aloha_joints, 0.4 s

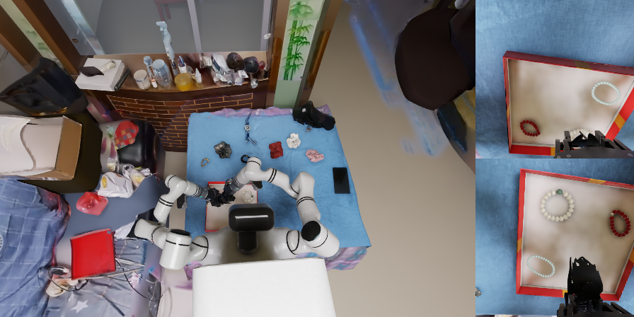R joints 68 111 -113 -81 -115 -86 334, 284 87 145, -3 41 -91, -100 -8 0, 31. L joints -23 -97 95 104 112 94 -312, 280 113 120, 5 -50 -86, 100 8 1, 42. Camera -157 28 1395, 46 -1 -89, -6 -100 -2
[-0.394, -1.700, 1.652, 1.822, 1.951, 1.634, -5.439, 0.66, 1.192, 1.944, -1.966, -1.410, -2.006, -1.506, 5.832, 0.49]

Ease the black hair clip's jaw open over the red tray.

[-0.393, -1.699, 1.655, 1.819, 1.946, 1.641, -5.435, 0.00, 1.190, 1.941, -1.975, -1.415, -1.998, -1.501, 5.839, 0.00]
